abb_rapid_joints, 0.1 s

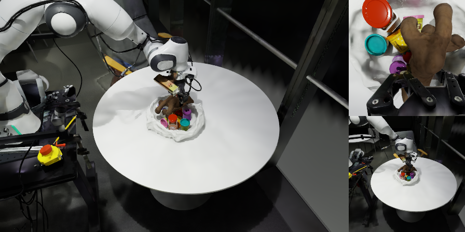R joints 4 53 -1 -85 0 139 -24, 702 48 98, -1 0 -100, -46 89 0, 47. Camera 452 -835 901, 18 69 -70, 97 -26 0
MoveAbsJ [4.5,53.3,-0.9,-84.9,0.2,138.7,-23.6], vmax, fine, tool0;
g_MoveTo 46.8;

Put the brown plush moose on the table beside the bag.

MoveAbsJ [8.4,44.5,-0.9,-91.1,-0.3,136.7,-21.0], vmax, fine, tool0;
g_MoveTo 7.3;
